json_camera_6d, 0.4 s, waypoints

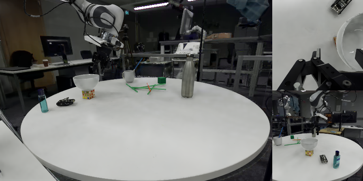R -212 -103 838, -35 91 24, -72 -42 55, 67. Camera 300, -3 -96 -28
{"arm": {"position": [-0.212, -0.103, 0.838], "rotation": [-0.600, -0.021, -0.800, -0.720, -0.421, 0.551], "gripper": 0.067}}

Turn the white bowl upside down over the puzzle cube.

{"arm": {"position": [-0.192, -0.083, 0.852], "rotation": [-0.662, -0.483, -0.572, -0.268, -0.561, 0.783], "gripper": 0.088}}
